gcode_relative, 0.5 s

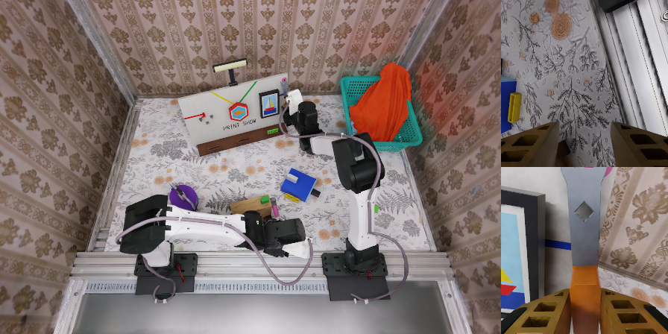R 575 -122 132, 93 26 -26, 31 -93 19, 18. L 64 -89 92, 21 -44 -87, -90 26 -35, 38. Camera -165 4 949, 49 2 -87, 0 -100 -3

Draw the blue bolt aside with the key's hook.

T1 G91 G1 X-0.3 Y-0.3 Z1.1 A-0.1 B0.2 C0.0 S4.2
T2 G91 G1 X0.0 Y0.0 Z0.0 A0.0 B0.0 C0.0 S38.5
